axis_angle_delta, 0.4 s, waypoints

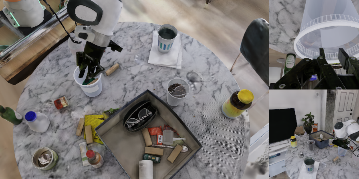R 469 -71 139, 0 -62 -78, 100 0 0, 32. Camera 914 -271 897, -29 34 -89, 76 65 0

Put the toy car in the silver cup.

position: 4.0 -0.2 6.8; rotation: 0.60 -0.46 -0.66 9.7; gripper: 3.2
